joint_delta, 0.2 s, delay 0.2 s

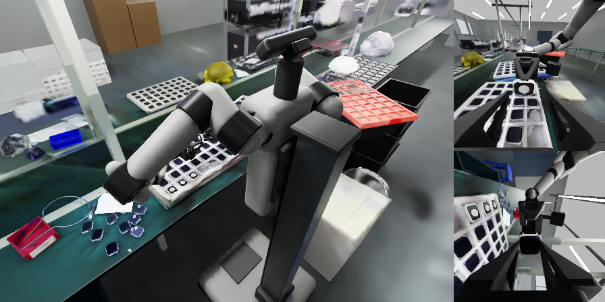R joints -12 48 -35 -110 -68 -52 17, 344 10 207, 1 100 -4, -1 4 100, 37. L joints -28 64 -64 -103 47 -38 -51, 338 46 207, 0 -100 -1, -100 0 0, 67. Camera -308 476 791, 56 -52 -64, -68 -73 0

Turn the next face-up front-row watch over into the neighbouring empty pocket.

R553469551487488462488463 L499491498498490507512501
